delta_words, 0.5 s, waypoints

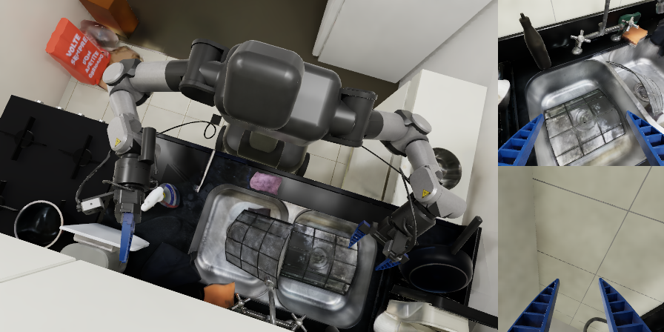R -288 671 -104, 4 -24 -97, -31 92 -25, 49. L 366 910 -140, -52 58 -62, -77 -2 64, 102. Camera 1099, 0 99 16, 100 0 0

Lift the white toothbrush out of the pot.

R right 79 down 125 near 30 tipaway 25 ccw 6 tipleft 2 open 1
